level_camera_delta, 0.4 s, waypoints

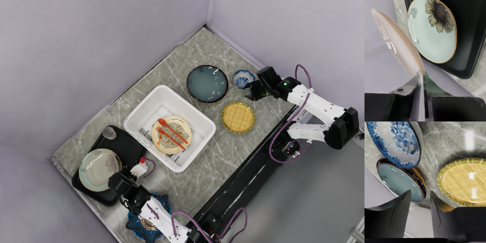R 321 1001 476, -18 89 42, 31 45 -84, 36. L -294 968 58, -52 70 49, 54 71 -45, 5. Camera 1119, 0 95 30, 100 0 0

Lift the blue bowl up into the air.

R524528516494513494501 L456580498500495503495
